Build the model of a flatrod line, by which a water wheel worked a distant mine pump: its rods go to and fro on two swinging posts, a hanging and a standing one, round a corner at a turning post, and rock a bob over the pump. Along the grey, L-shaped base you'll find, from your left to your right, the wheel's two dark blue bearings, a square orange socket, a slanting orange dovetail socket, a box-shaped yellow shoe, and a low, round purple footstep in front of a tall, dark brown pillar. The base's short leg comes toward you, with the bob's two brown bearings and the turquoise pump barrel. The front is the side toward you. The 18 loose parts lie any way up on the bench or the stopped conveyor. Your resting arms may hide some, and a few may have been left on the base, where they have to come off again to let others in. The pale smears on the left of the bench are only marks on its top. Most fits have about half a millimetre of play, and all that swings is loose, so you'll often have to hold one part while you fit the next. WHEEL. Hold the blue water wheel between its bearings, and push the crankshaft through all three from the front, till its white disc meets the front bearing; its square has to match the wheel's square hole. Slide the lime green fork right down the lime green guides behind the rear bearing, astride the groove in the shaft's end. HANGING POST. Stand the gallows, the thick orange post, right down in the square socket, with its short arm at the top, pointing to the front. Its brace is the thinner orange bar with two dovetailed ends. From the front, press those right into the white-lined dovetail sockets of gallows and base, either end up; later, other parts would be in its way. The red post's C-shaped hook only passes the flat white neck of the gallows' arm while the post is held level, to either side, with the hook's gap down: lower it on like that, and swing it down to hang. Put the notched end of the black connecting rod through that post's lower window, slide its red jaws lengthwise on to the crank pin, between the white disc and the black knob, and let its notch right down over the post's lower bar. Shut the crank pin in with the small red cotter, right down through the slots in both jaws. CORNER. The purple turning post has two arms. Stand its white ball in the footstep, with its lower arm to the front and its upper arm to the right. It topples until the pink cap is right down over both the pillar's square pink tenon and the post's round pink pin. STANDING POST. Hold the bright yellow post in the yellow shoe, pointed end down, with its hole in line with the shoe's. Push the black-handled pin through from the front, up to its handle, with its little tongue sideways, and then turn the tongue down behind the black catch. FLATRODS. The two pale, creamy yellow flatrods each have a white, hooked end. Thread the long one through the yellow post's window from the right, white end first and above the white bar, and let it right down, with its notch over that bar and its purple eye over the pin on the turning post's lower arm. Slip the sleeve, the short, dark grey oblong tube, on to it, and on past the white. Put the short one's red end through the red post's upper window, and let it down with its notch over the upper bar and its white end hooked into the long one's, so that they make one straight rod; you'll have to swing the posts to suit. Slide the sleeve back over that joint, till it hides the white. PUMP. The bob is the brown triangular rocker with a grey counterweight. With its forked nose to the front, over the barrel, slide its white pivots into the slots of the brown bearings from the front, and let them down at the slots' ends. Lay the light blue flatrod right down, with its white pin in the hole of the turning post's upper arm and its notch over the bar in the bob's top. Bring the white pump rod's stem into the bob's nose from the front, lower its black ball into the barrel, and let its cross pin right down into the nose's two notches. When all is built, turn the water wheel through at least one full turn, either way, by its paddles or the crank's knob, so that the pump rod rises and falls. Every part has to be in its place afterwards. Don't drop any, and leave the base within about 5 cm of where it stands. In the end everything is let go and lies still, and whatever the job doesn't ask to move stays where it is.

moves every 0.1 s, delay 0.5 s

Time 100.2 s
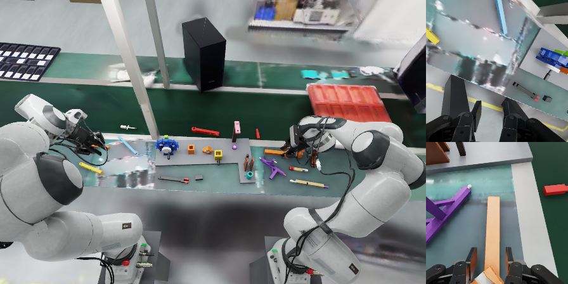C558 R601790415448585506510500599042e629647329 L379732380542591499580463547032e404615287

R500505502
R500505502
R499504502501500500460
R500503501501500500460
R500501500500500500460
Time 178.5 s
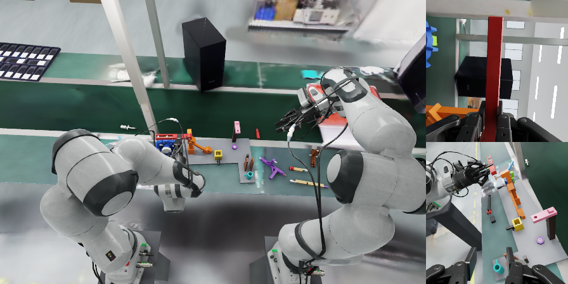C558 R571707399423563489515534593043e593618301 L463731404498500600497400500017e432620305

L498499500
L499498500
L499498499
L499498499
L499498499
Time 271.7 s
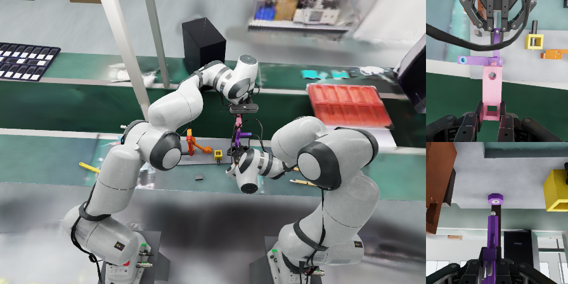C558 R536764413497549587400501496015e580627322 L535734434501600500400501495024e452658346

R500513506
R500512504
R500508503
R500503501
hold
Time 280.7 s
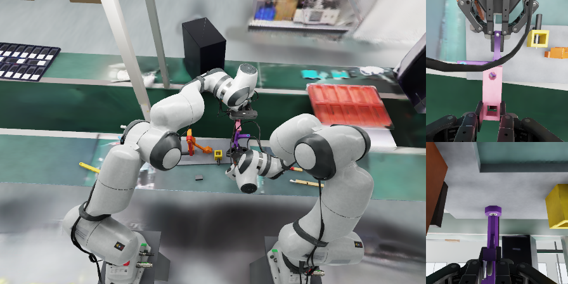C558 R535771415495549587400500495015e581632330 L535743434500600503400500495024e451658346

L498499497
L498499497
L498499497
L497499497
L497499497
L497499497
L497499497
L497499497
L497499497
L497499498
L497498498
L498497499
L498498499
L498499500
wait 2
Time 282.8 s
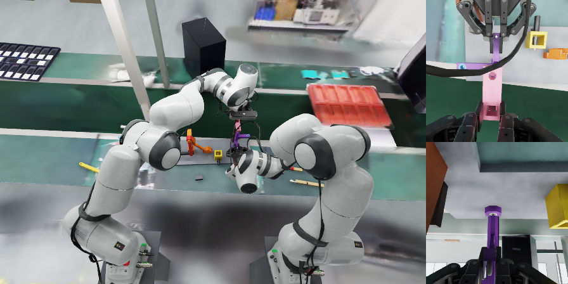C558 R535771415495549587400500495015e581632330 L534743434500600503400500495024e451657346

hold
hold
L503501502
L504501503
L504501503
L504501503
L504501503
L504501503
L504501503
L504502503
L503502502
L503503501
L501502501
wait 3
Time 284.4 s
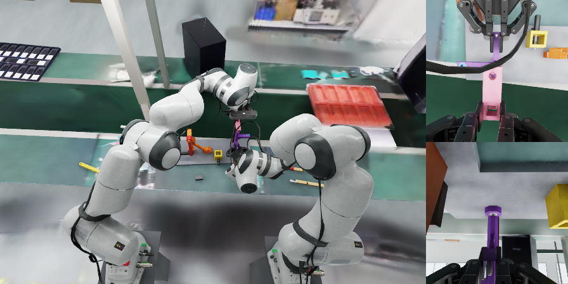C558 R535771415495549587400500495015e581632330 L535742434500600503400500495024e451658346

hold
hold
hold
hold
L499501499
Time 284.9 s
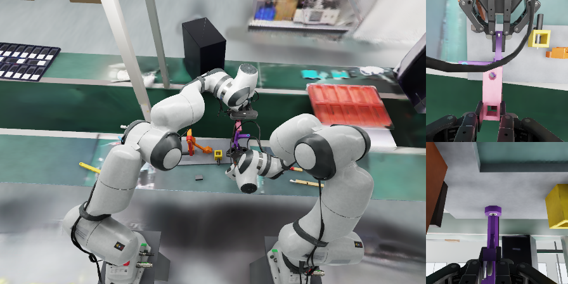C558 R535771415495549587400500495015e581632330 L535743435500600503400500495024e452659347

L499502499
L499503499
L499504499
L499505498
L499507498
L499507498
L499508498
L499508498
L499509498
L500509498
L500509498
L500508498
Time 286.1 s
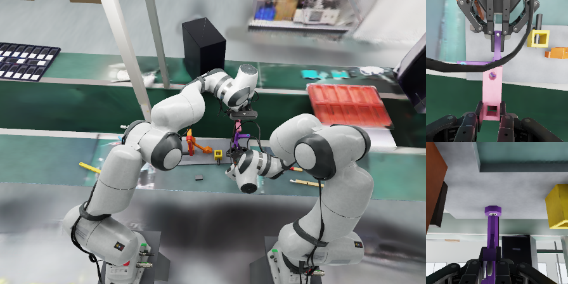C558 R535771415495549587400500495015e581632330 L535744435500600503400500495024e452659347

L501507498
L501506498
L501506498
L501506498
L500505498
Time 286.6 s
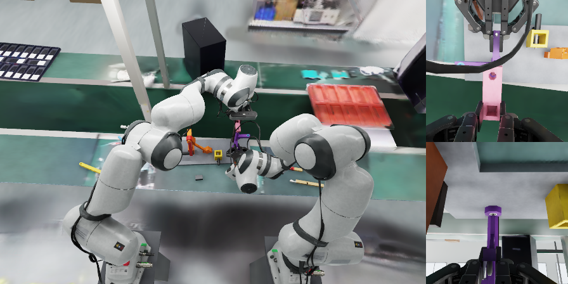C558 R535771415495549587400500495015e581632330 L534745434499600502400499495024e452659347

L501503498
L500501498
L500498498
L500497498
L500496498
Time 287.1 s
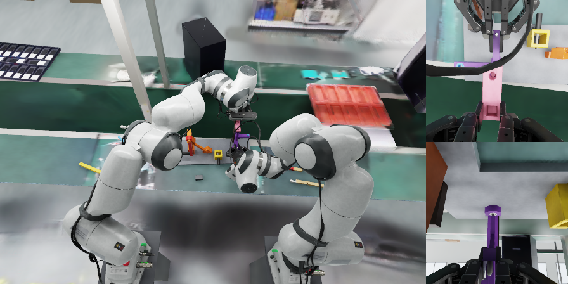C558 R535771415495549587400500495015e581632330 L534746434499600503400499495024e452660347

L500496498
L500496498
L500496498
L500496498
L500497498
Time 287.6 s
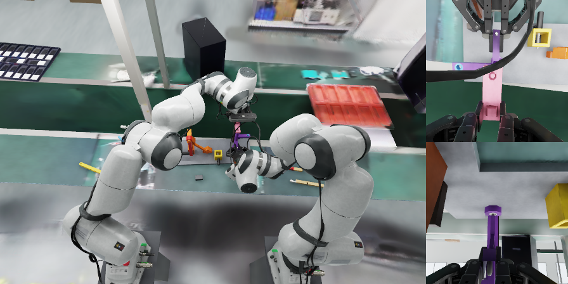C558 R535771415495549587400500495015e581632330 L534748434500600503400500495024e452659347

L500498498
hold
hold
L500501498
L500501498
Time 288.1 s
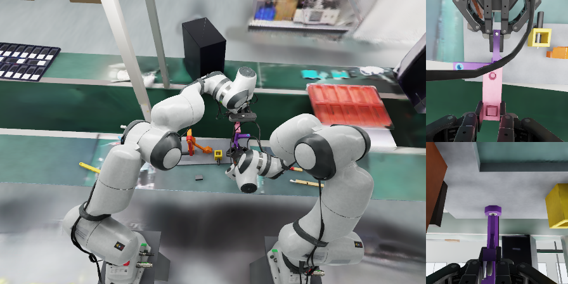C558 R535771415495549587400500495015e581632330 L534747434500600503400500495024e451659347

L500501498
L500501498
L500501498
L500501498
L500501498
R500500500500500500522 L500503498
R500500500500500500522 L500505498
R500500500500500500522 L500508498
R500499500500500500513 L500510498
L500510498
L500510498
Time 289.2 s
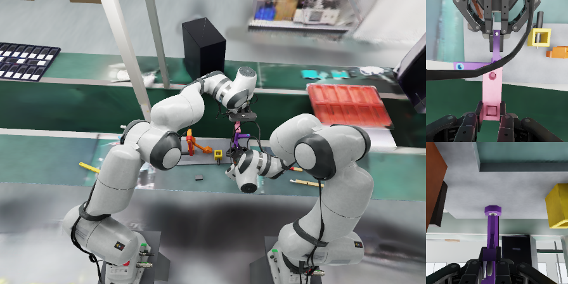C558 R535771415495549587400500495015e581632330 L534746434500600503400500495024e451659347

L500510498
L500510498
L500510498
L500510498
R499497496 L500509498
R499495493 L500509498
R500491486 L500509498
R502488480 L500509498
R505484474 L500509498
R508479470 L500509498
R510478476 L500509498
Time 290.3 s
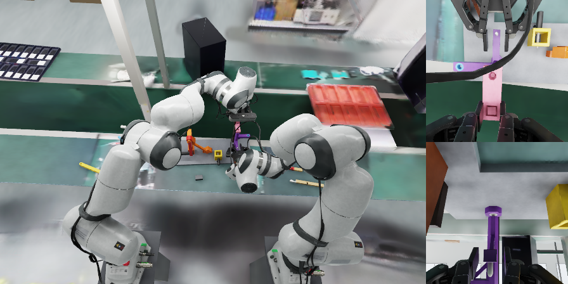C558 R535771415495549587400500494037e581632330 L534747434500600504400500496024e451659347

R512480482501503499500 L500509498
R512484488501503499500 L500509498
R511488491501503499500 L500509498
R510490493501504499500 L500509498
R510491493500504500500 L500509498
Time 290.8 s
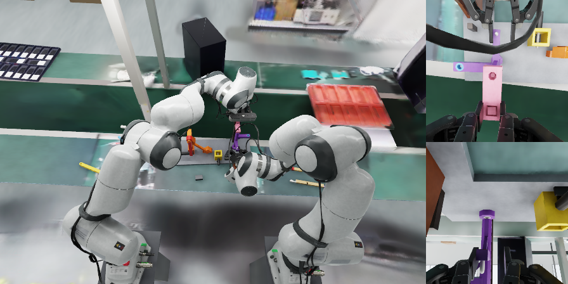C558 R533771410493550586400499492037e580631328 L534747434500600504400500496024e451659347

R508491494 L500509498
R505492495 L500509498
R503494497 L500509498
R501497499 L500509498
L500509498
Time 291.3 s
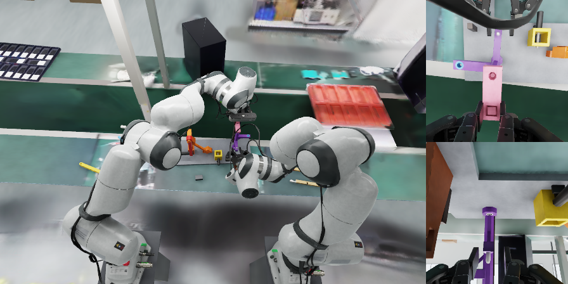C558 R534768408494550586400500493037e579628324 L534747434500600504400500496024e451659347

R499502501 L500509498
R499504501 L500509498
R499504501 L500509498
R499503501 L500509498
R499503501 L500509498
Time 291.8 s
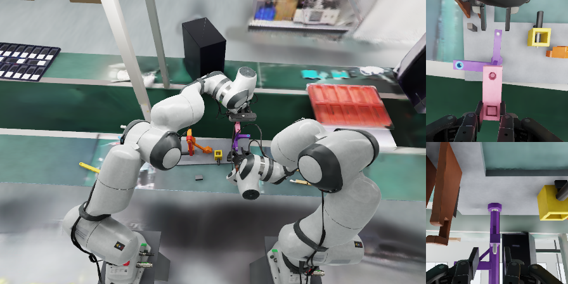C558 R536765406496549587400500495037e579626320 L534747434500600504400500496024e451659347

R499503501 L500509498
R499503501 L500509498
R499503501 L500509498
R499503501 L502509496
R499503501 L503509494
R499503501 L503509494
R499503501 L503509493
R499503502 L502509493
R499502502 L502509493
R499501503 L501508493
R500500502 L501508493
L500508492
L500508492
L499508493
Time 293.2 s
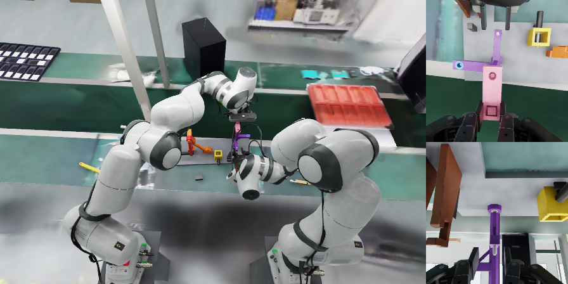C558 R536766406495550587400500495037e579626320 L534747434500600504400500496024e451659347

L499508493
L499508493
L498508493
L498508493
L498508494
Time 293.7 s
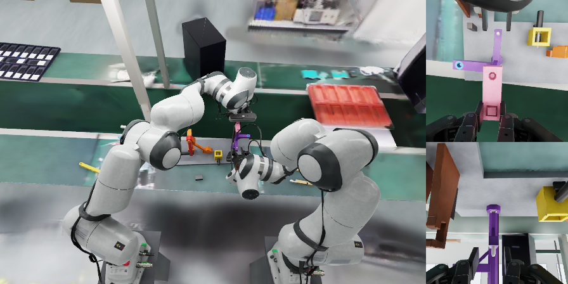C558 R536766406495550587400499495037e579626321 L534747434500600504400500496024e451658347

L498508495
L499508496
L500508497
L500508498
L500508498
L500508498
L500508498
L500508498
L500508498
L500508498
L500508498
L500508498
L500508498
L500508498
L500508498
L500508498
L500508498
L502508496
L503509494
L503509494
L503509493
L503509493
L502509493
L502509493
L502509492
L501509492
L501509492
L500509492
L500509493
L499509493
L499509493
L499509493
L498509493
L499508494
L499508495
L500508496
L501508497
L501508497
L501508497
L501508497
L501508497
L501508497
L501508497
L501508497
L501508497
L501508497
L501508497
L501508497
L501508497
L501508497
L501504498
L501501498
L501497498
L501494498
L500494498
L500494498
L501494498
L501494498
L500495498
L500496498
L500497498
L500496498
L500497498
L500497498
L500496498
L500497498
L500496498
L500497498
L500497498
L500497498
L500497498
L500497498
L500497498
L500498498
L500499498
L500500498
L500501498
L500502498
L500503498
L500505498
L500506498
L500507498
L500508498
L500508498
L500508498
L500508498
L500508498
L500508498
L500508498
L500508498
L500508498
L500508498
L500508498
L500508498
L500508498
L500508498
L502508499
L504508500
L504509500
L505509500
L505509499
L506509499
L506509498
L506509498
L506509497
L506509497
L506509496
L506509496
L506509496
L505509495
L505509495
L505509494
L504509495
L503509496
L502508496
L501508497
L501508497
L501508497
L501508497
L501508497
L501508497
L501508497
L501508497
L501508497
L501508497
L501508497
L501508497
L501508497
L501508497
L500509495
L500509493
L499509493
L499509493
L499509493
L498509493
L498509493
L497509493
L497509494
L497508494
L496508494
L496508495
L496508495
L496508496
L496507496
L496507496
L497507497
L498507497
L500507497
L501507497
L501507497
L501507497
L501507497
L501507497
L501507497
L501507497
L501507497
L501507497
L501507497
L501507497
L501507497
L501507497
L501507497
L501503498
L501500498
L501497498
L500494498
L500494498
L500494498
L500494498
L500494498
L501495499
L501496499
L501496499
L501496499
L501496499
L501496499
L501496499
L501496499
L501496499
L501496499
L501496499
L501496499
L501496499
L501496499
L501496499
L501498499
L501499499
L501500499
L501501499
L501503499
L501504499
L501505499
L501507499
L501507499
L501507499
L501507499
L501507499
L501507499
L501507499
L501507499
L501507499
L501507499
L501507499
L501507499
L501507499
L501507499
L503507498
L504508497
L505509496
L505509495
L505509495
L505509494
L505509494
L505509494
L504509493
L504509493
L504509493
L503509493
L503509492
L502509492
L502509492
L501509493
L501508494
L501508495
L501507496
L501507497
L501507497
L501507497
L501507497
L501507497
L501507497
L501507497
L501507497
L501507497
L501507497
L501507497
L501507497
L501507497
L501507497
L499508496
L497508495
L497509495
L496509495
L496509496
L496509496
L496509497
L496508497
L496508498
L496508498
L496508498
L496508499
L496508499
L497508500
L497508500
L498508500
L498508499
L499507499
L500507498
L501506497
L501506497
L501506497
L501506497
L501506497
L501506497
L501506497
L501506497
L501506497
L501506497
L501506497
L501506497
L501506497
L501506497
L501507497
L501509498
L501509498
L501509498
L501509498
L501509498
L501509498
L501509498
L501509498
L501509498
L501509498
L501509498
L501509498
L501509498
L501509498
L501510498
L501511498
L501511498
L501511498
L501511498
L501511498
L501511498
L501511498
L501511498
L501511498
L501511498
L501511498
L501511498
L501511498
L501511498
L501507498
L501502498
L501498498
L501494498
L501494498
L501494498
L501494498
L501494498
L501495498
L501497497
L501497497
L501496497
L501496497
L501496497
L501496497
L501496497
L501496497
L501496497
L501496497
L501496497
L501497497
L501496497
L501496497
L501498497
L501499497
L501500497
L501501497
L501503497
L501504497
L501505497
L501506497
L501506497
L501506497
L501506497
L501506497
L501506497
L501506497
L501506497
L501506497
L501506497
L501506497
L501506497
L501506497
L501506497
L501503497
L500500498
L500500498498500500522
L500500498498500500522
L500500498498500500522
L500499501499499500516
L498499508
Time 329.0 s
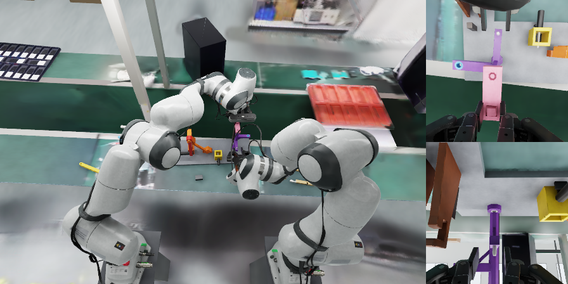C558 R536766406495550587400500495037e579626321 L534747434500600504400501496024e451658347

L497499510
L498499509
L499498508
L501499506
L503500503
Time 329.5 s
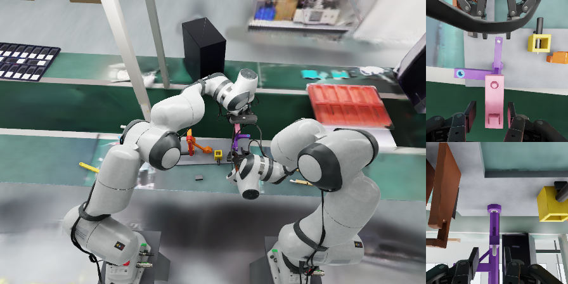C558 R536766406495550587400500495037e579626321 L535748431500600502400500497046e451658347

L503501501
L503502500
L503503500
L502502501
L501502501
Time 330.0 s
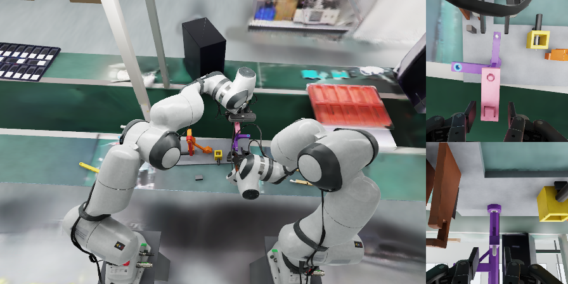C558 R536766406495550587400500495037e579626321 L534747434500600503400500495046e451658347

hold
hold
hold
hold
hold
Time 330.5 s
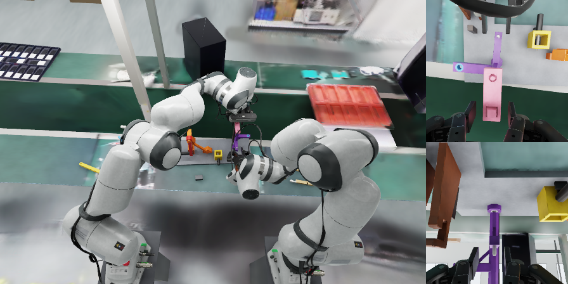C558 R536766406495550587400500495037e579626321 L535747434500600503400500495046e451658347

L500496500
L500493500498501500500
L500490500
L500489501497501500500
L501493501
L501497500
L502500499499501499472
L501501499499501500472
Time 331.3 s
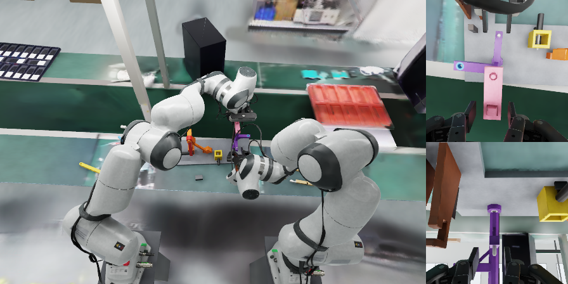C558 R536766406495550587400500495037e579626321 L535747434500600503400500494046e451659347

L501501499499501500472
L501500499499501500488
hold
hold
hold
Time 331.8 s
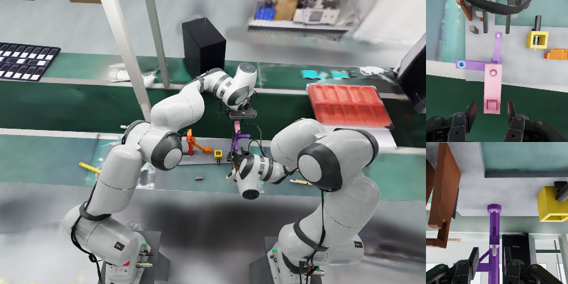C558 R536766406495550587400500495037e579626321 L534744435500600501400500494038e452660347

hold
hold
hold
hold
hold
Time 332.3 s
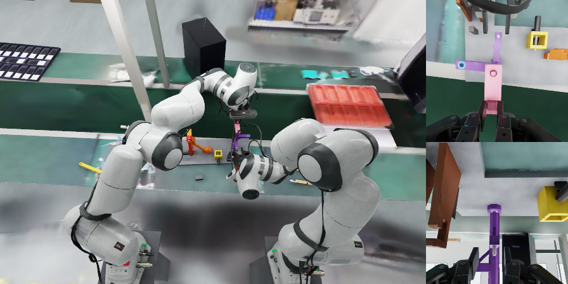C558 R536766406495550587400500495037e579626321 L534744434500600500400500495018e452660347

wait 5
L499502500
L500504500
L500505500
L500506500
L500506500
L501505500
L501505501
L501506501
L501504501
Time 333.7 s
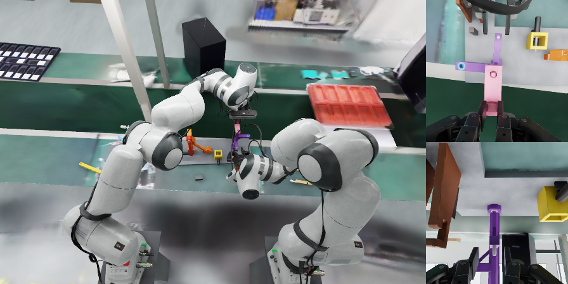C558 R536766406495550587400500495037e579626321 L534745434500600500400500495018e452661348

L501504502
L501504502
L501504502
L501504502
L501504502
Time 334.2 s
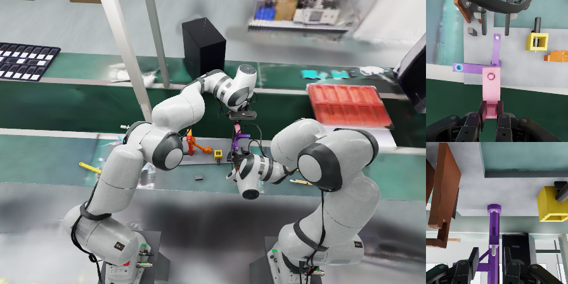C558 R536766406495550587400500495037e579626321 L534746434499600499400499495018e452662348

L501500502
L500497501
L500491500
L499484500
L499481500
L499479499
L498481498
L498484496
L496487496
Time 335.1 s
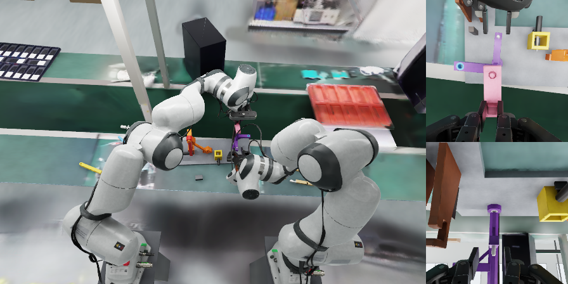C558 R536766406495550587400500495037e579626321 L535746434500600499400500495018e452662348

L495489495
L495490495
L495490495
L495490496
L497492497
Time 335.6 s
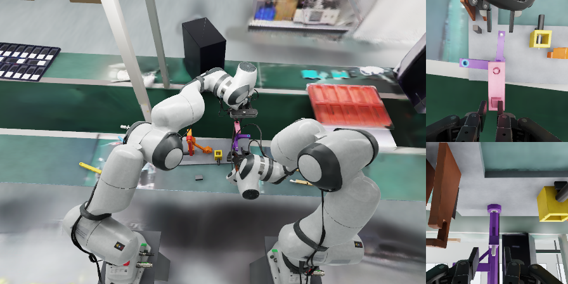C558 R536766406495550587400500495037e579626321 L536743435502600500400502495018e452661348

L498496498
hold
L500503499
L500504499
L500503499
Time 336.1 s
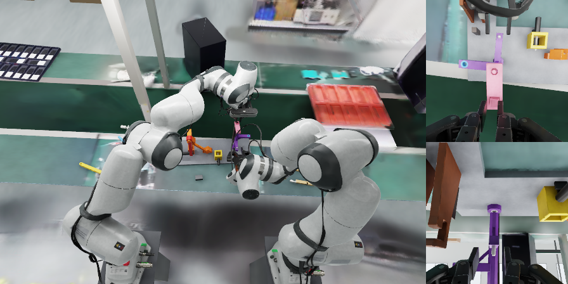C558 R536766406495550587400500495037e579626321 L535741435500600500400500495018e452661347

L500502500
hold
hold
hold
R502496497501504499500 L493494500501498499520
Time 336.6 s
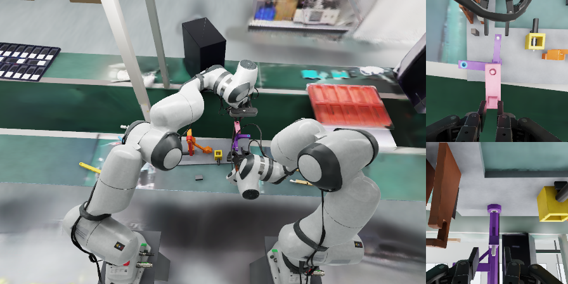C558 R536766406495550587400500495037e579626321 L534740434500600500400500495018e452660347

R505492493501509498500 L485488498501497499520
R512483485501520496500 L460478492501493500519
R517474478502528494500 L438469487501489500507
R521468472501535494500 L417468481501486501500
R525465470500538495500 L404471475501484502500
R529466471497539498500 L399480469501484502500
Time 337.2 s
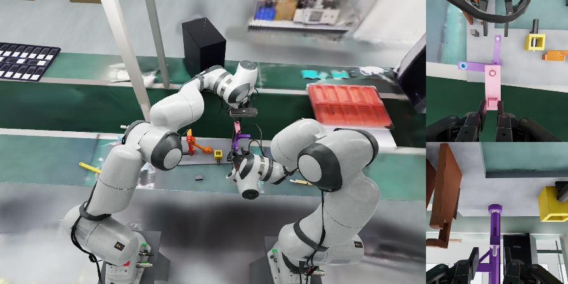C558 R537766406498550587400500497037e579626320 L534740434500600500400500495025e451658346

R531468475495540501500 L400488466501483502500
R533471478493539505500 L402495466502483501500
R533473480491539508500 L405499467502484501500
R533475480490538513500 L407501469502484501500
R534475480489537516500 L408502471502485501500
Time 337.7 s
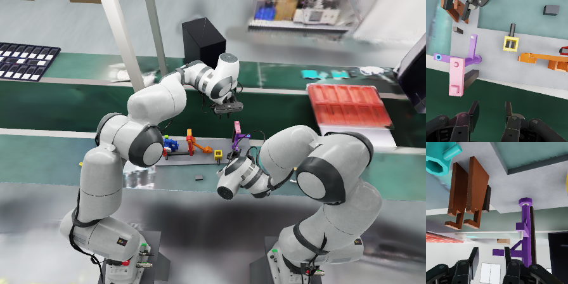C558 R545758397537551578409506540037e574623312 L512731432501600499401501483038e438641339

R534476481489534521500 L410504473502487500500
R533477482490532525500 L412505474503487500500
R533477482492529529500 L413507475503488500500
R533477482494527532500 L414509476503488500500
R533479480497524534500 L416510477502488500500
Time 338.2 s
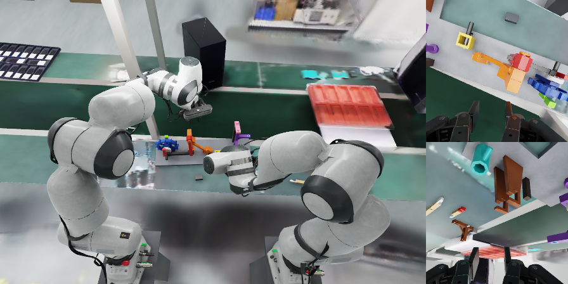C558 R557748387565563542442506581037e574619301 L475730422499600498407499462038e423624321

R533480478499522535500 L417512478502488500500
R529484478502518534500 L418513480502488500500
R525487478503515532500 L419515481503488500500
R516492481504510525500 L419517482503488500500
R509497484503506518500 L419519483503488500500
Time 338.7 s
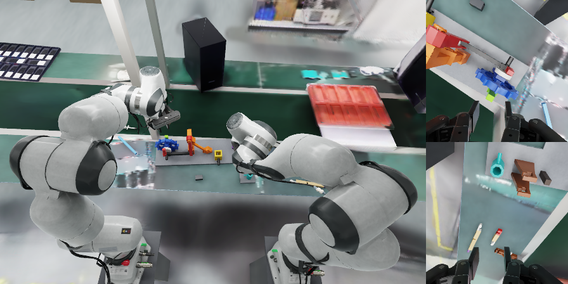C558 R567739380547588504480506598037e577616284 L439734413499600498416498445038e416618307

R501502488501503510500 L420521484502488500500
R497505491500501505500 L420522485502488500500
R496506494499500503500 L420526487502488501500
R497506495 L420531489501488501500
R498505495 L420538491501488501500
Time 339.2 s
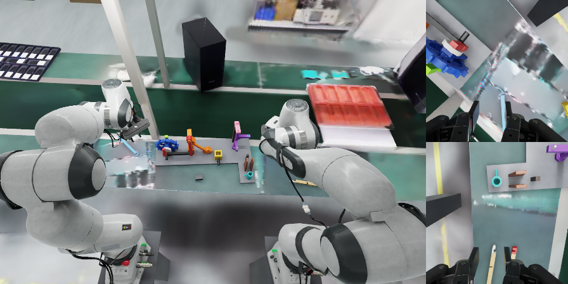C558 R578731375507600500502500600037e580616266 L405742404500600498428499431038e412616301

R499505495 L420543494500488501500
R499505496 L421549495500488501500
R500503498 L422553497500489501500
L428555501500490501500
L433556504499491501500
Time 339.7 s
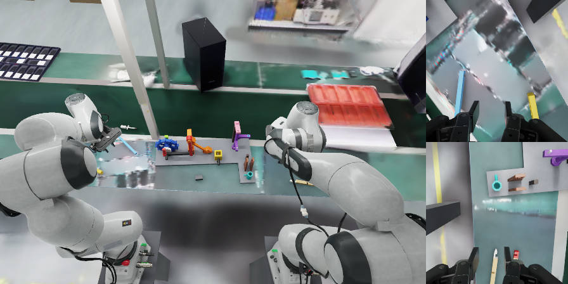C558 R578731374502600501504499600037e581617262 L376750395500600500441500419038e407616301

L450547508499493501500
L463538512499496501500
L479523515e477518521
L488512516e484511511
L494504515
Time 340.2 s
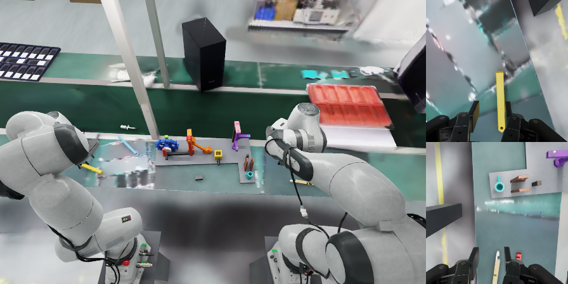C558 R578732372500600500504500600037e582617262 L345768385500600501458501409038e396622314

L494501513
L495500511
L496501511
L496502509
L497503506
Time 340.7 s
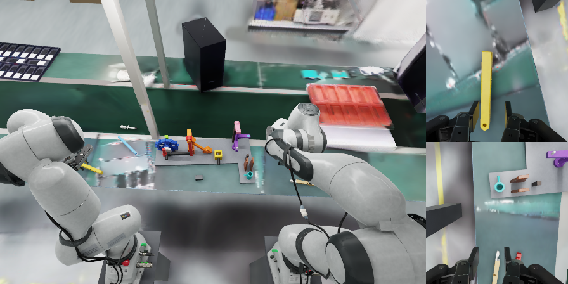C558 R578732372500600500504500600037e582617262 L335779385501600500465500406038e388628324

L498504503
L498503501
hold
hold
hold
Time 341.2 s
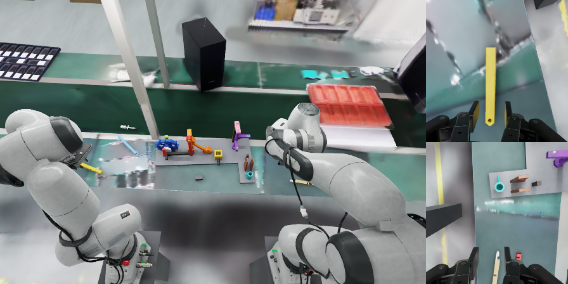C558 R578732372500600500504500600037e582617262 L334778387500600500463500407038e387629324

hold
hold
hold
hold
hold
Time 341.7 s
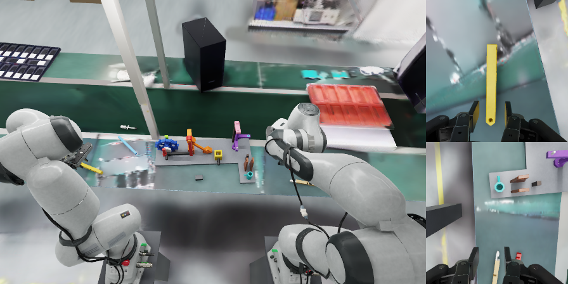C558 R578732372500600500504500600037e582617262 L333780388500600500463500407038e386630326

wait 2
L503507500
L504515501
L504528501
L504541501
L503543500e476523517
L502540500e475522514
L499527501
L496515502
L497506503
L499502504
L500502503
